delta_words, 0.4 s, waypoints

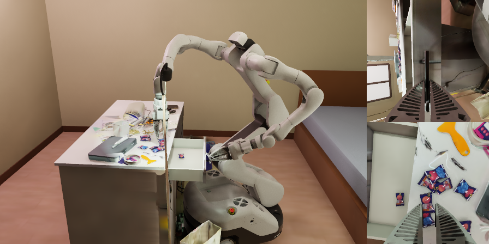R -132 737 1759, 0 100 0, -100 0 -7, 30. L 162 834 1684, -93 37 7, 37 93 -3, 9. Camera 896, 0 34 94, 100 0 0

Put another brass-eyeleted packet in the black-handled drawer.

R right 5 down 11 near 3 ccw 8 open 16 L right 0 tipaway 0 close 4
